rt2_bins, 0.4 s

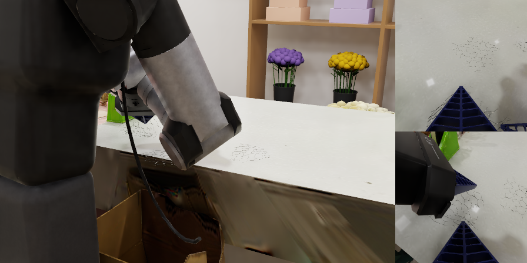R 373 116 61, 64 49 -60, 62 -78 2, 0. L 447 148 64, 68 -46 -58, -49 -87 11, 0. Camera -507 -697 400, 77 56 -30, 59 -81 0

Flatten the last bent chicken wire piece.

0 128 128 114 128 129 128 255 129 128 113 128 128 128 255
